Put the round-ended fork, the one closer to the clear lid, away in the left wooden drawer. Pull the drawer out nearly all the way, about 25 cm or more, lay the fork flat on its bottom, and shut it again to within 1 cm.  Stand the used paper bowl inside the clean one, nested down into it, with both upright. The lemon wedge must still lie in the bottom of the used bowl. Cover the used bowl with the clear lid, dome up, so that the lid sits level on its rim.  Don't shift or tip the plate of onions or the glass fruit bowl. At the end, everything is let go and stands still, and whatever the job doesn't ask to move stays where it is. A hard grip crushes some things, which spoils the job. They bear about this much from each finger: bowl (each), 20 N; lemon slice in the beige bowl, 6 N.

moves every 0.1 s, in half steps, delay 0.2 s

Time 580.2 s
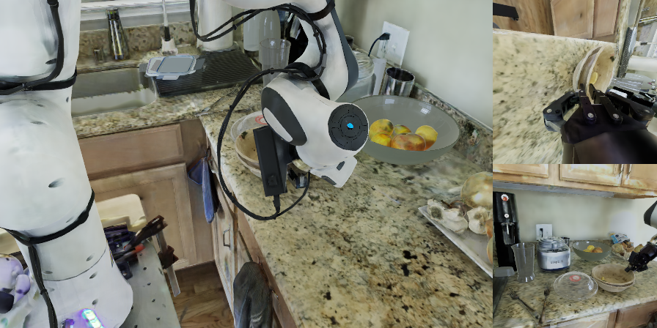C537 R523635432483571568482430569018e471492366

R501492487
R505482473
R509468456
R510456443497498501500
R502450452485498498500
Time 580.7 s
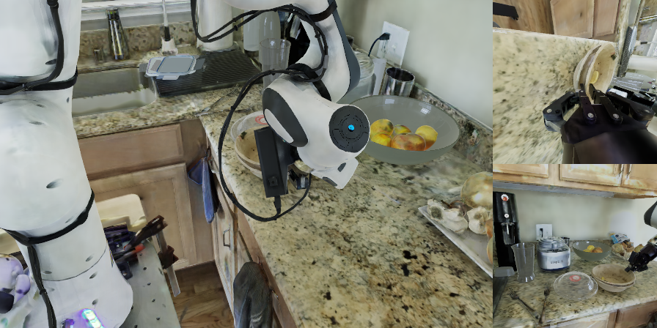C537 R524636431484571569483430569018e471492365

R492446467473500497500
R480446487457500494500
R473446502443502490500
R469462511450502490500
R472478515463504491500
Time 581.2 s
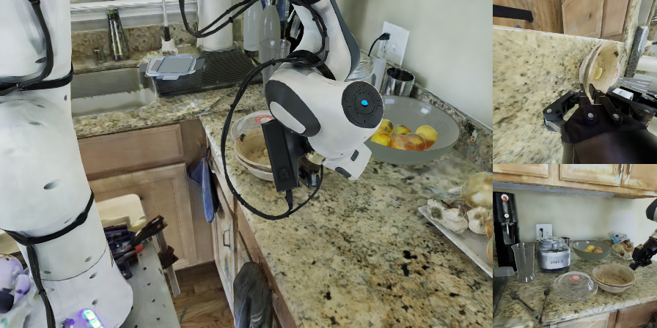C537 R528631425485580558479440577018e467490363

R475504506480506494500
R483522494487506499500
R488530490492506502500
R489534495494504501500
R491522499494504501500
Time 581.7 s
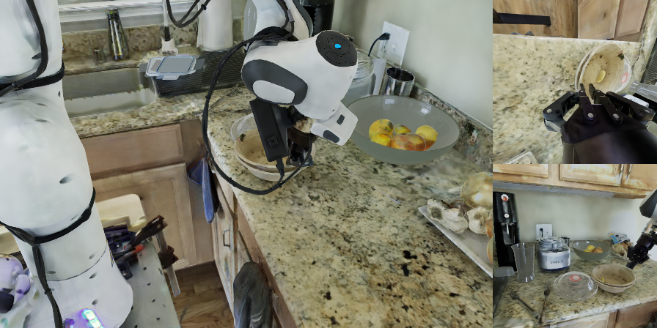C537 R525630429489590543476456586018e460488364

R494512501
hold
R498494503
R499478497
R501464491
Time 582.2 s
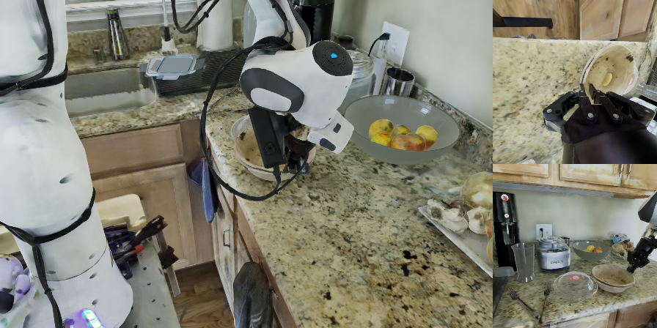C537 R524634428489591541477458588018e462489366

R503442483
R503422473
R496422472
R489428469
R480450471
R477470473499502506500
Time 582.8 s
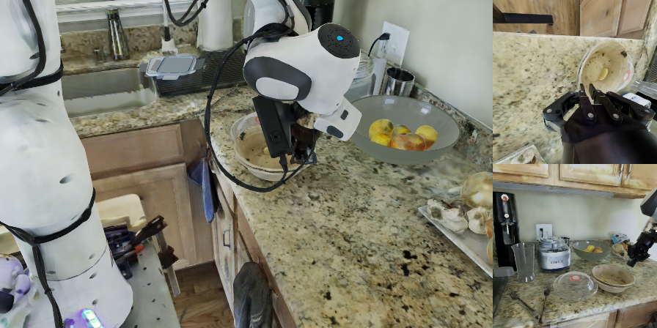C537 R527627428491591541476458587018e459487363

R477482476499502506500
R479488477499502506500
R481488478499502506500
R482488479499502506500
R485488483
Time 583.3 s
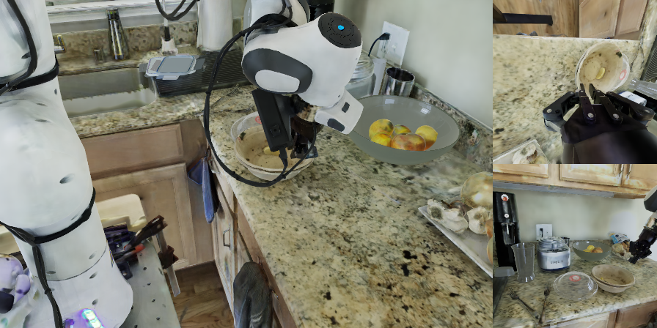C537 R527623427491591542476458587018e455485360

R490488489
R494492494
R497498498
hold
R502504501
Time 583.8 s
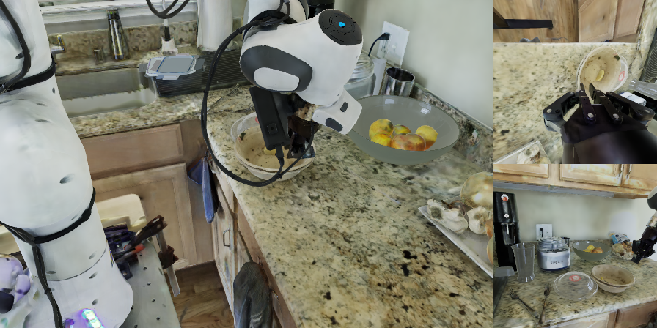C537 R524621424490590541478457588018e453484359

R503504502
R503504502
R503504502
R503504502
R503504502
R503504502
R503504502
R500500519494486494518
R494498536489472491518
R486492564482452484514
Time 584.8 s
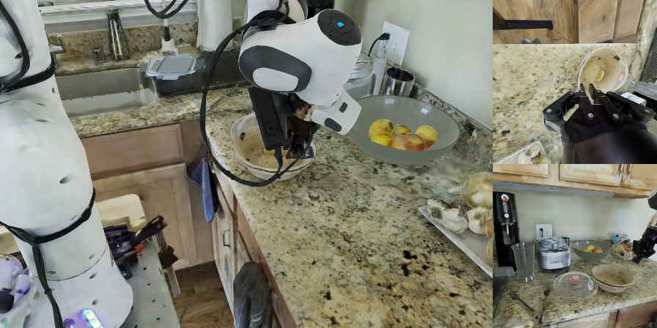C537 R524621424489591541477458588019e453484359

R478490588479438480500
R468492603477430476500
R464494607475428475500
R456502607475426472500
R450506606475426472500
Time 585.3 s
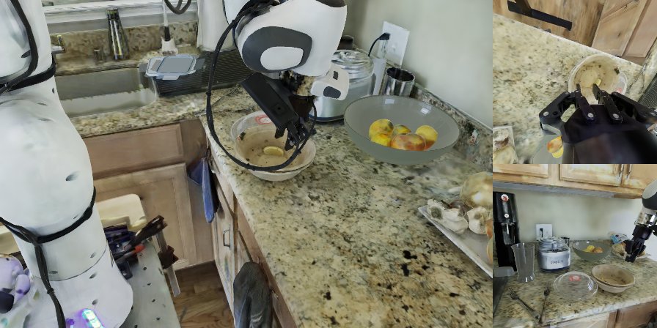C537 R521620434490596524444474578035e453485362

R440514607477428469500
R431520606478430467500
R416530608481430462500
R404538612484432457500
R388550611491438454500
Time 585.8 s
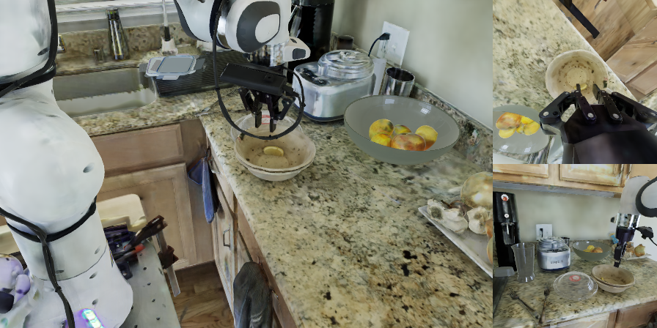C537 R510621451504600504410502544035e454487370

R374560607495442455500
R365568602499448457500
R366570598502452456500
R367572596503454457500
R368572594503456457500
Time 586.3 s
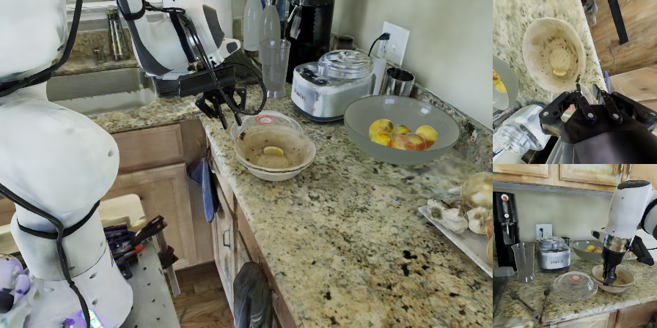C537 R489631468534594503406534505035e450492381

R376582588502460452500
R384592588503462446500
R414618573510470435500
R438642561514478429500
R471664543520488427500
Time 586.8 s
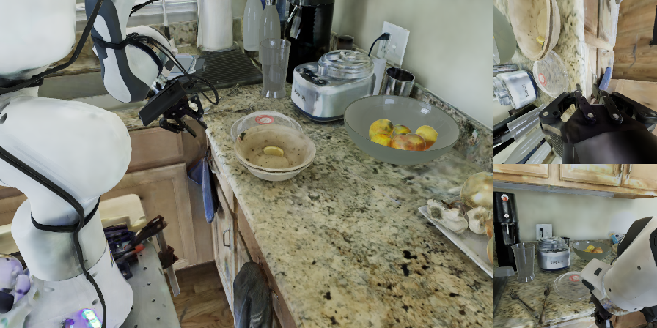C537 R466644481560578517424562482035e441503399

R489676533522494427500
R499674528518496445500
R502668527512498462500
R517630529507498481500
R531594534504498490500
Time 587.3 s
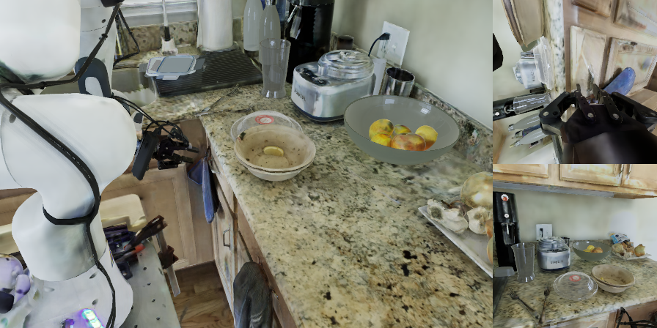C537 R462671485585544528458590486035e425531420

R536550532
R534524528
R528512520
R525508513
R522510509495498504500
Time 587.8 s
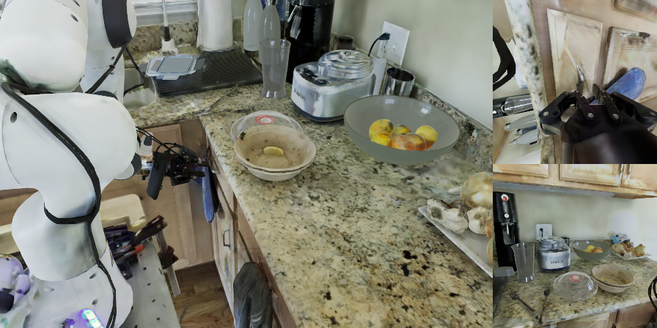C537 R469684490588536530466593490035e423550425

R521514508494498506500
R510516504492498505500
R500516500492498505500
R494516499492498505500
R494516499492498505500
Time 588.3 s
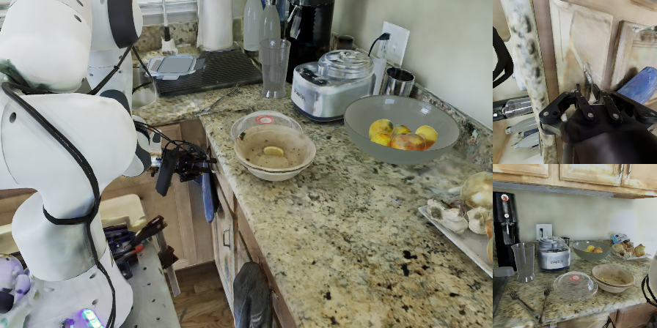C537 R474682493589535530466594491035e425550425

R494516499492498505500
R495516497492498505500
R495514497493498503500
R495512497493498503500
R495508497
R497504498
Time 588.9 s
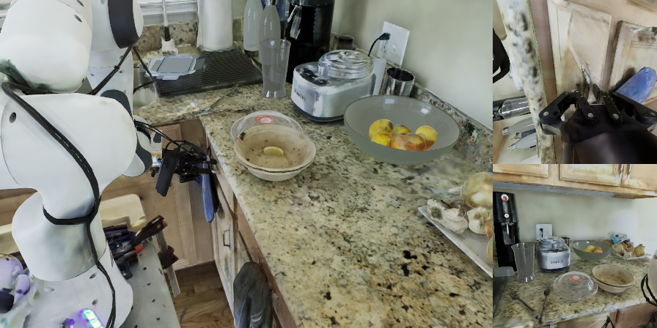C537 R474684493588537530465593489035e425550425

hold
hold
hold
R500500500500500500465
R500500500500500500465
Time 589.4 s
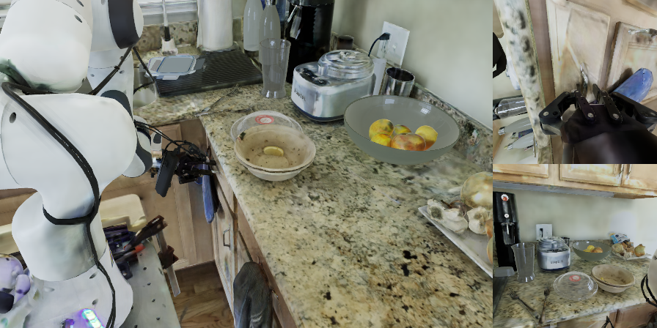C537 R474685493587538530464593487035e425550425

R500500500500500500469
R500498500501500498480
R497504498500500500488
R497504498500500500488
R497504498500500500488
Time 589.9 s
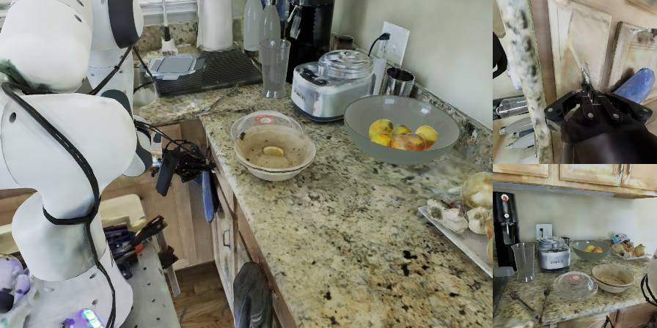C537 R474684493588537530465593488012e425550425

R497504498
R497504498
R497504498
R497504498
R478504491
R458504483
R419504471
R383504457
R350504446
R331504441
R326502438
R330502440
R336502442
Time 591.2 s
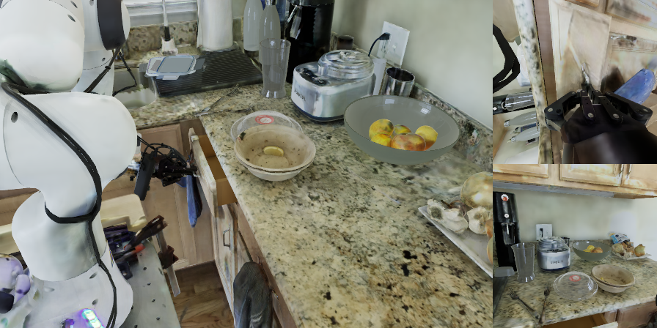C537 R457684487589537528466593487012e418550424

R344502444
R348502445
R351502447
R359502450
R365502451
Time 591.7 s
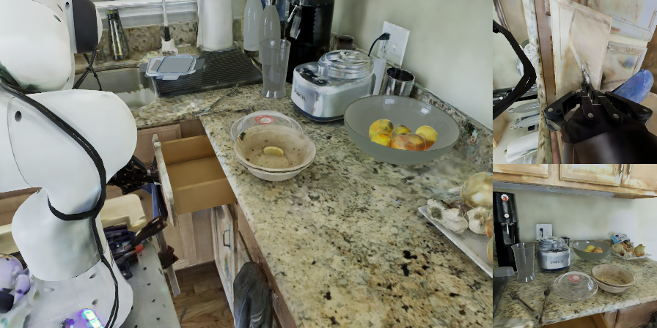C537 R429684477588538529465592485012e406550421

R391502460
R414502467
R447502479506502499490
R474502489506502499490
R479502489506502499523
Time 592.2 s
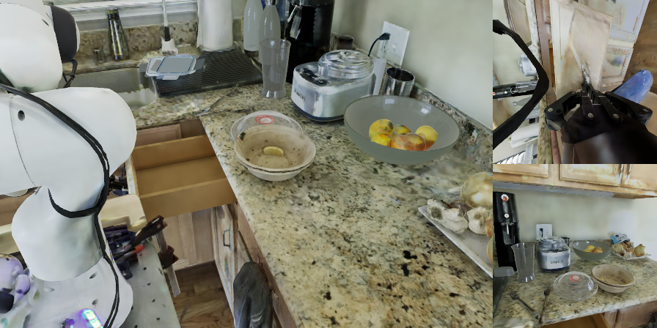C537 R408684470587539530464592485012e397553417

R472502487506502499523
R472500487506502499523
R480496490506502499512
R491490492505504496500
R497488493505504496500
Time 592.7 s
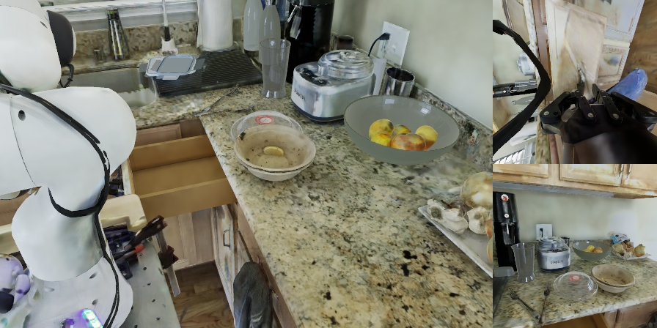C537 R403686469587540530463592485034e395554416

R499486494505504496500
R500488493505504496500
R500488493505502496500
R499490494505502496500
R499494497
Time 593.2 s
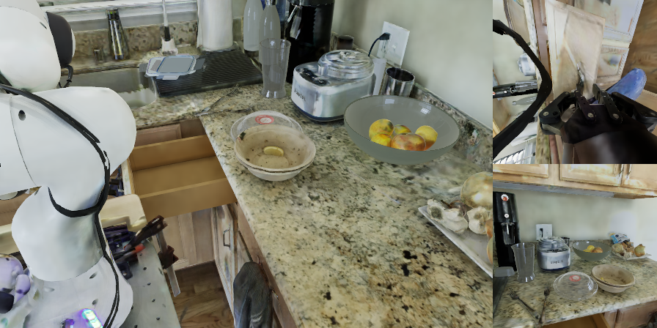C537 R403685469587539530464592486035e395555416

hold
hold
hold
hold
hold
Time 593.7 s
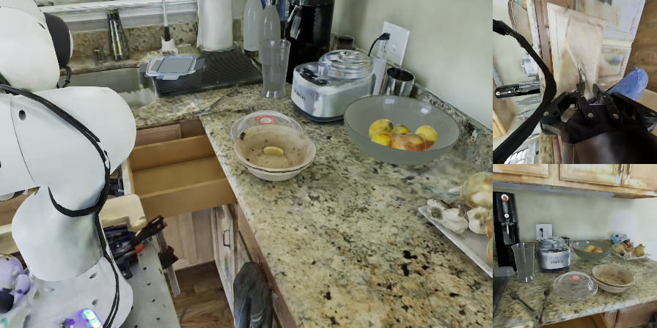C537 R402684468588537530465593488035e394555416

R484500495
R465500488
R454488483
R449476480502500501500
R466444483502504504500
R486414489503506507500
R512374496505512510500
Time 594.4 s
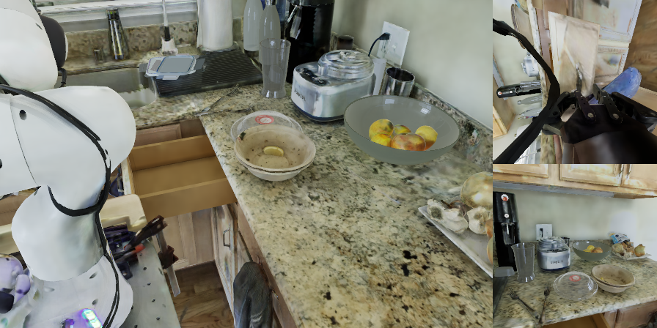C537 R397683466588537529464593488035e392554414

R531344496507516516500
R568342505511528524500
R599350512515536533500
R631382525519544541500
R647412533522548547500
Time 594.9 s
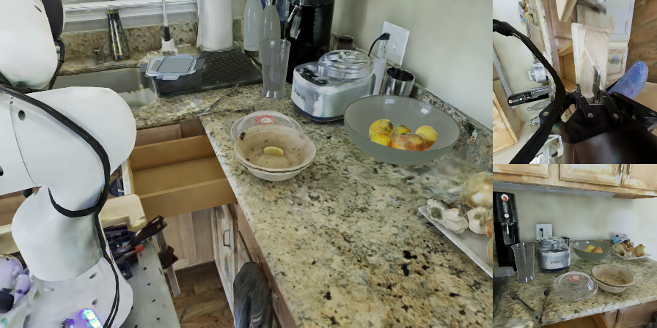C537 R398662467589541521458591499035e398539413

R655432536524550548500
R650442535526550549500
R644446538529552549500
R636448543529552549500
R632452552530554550500
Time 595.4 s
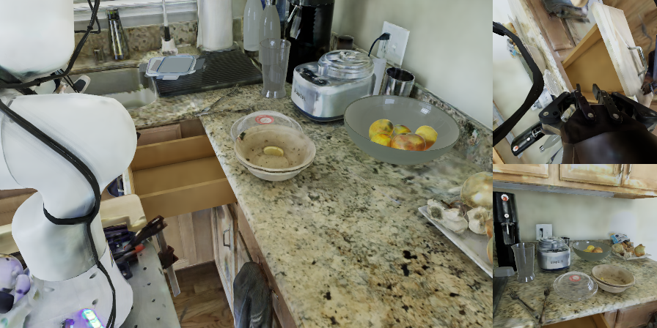C537 R425647478578562499441575529035e421518412

R629456562531554548500
R621464574531556548500
R616472587530554550500
R607482600530554550500
R604488613530552550500
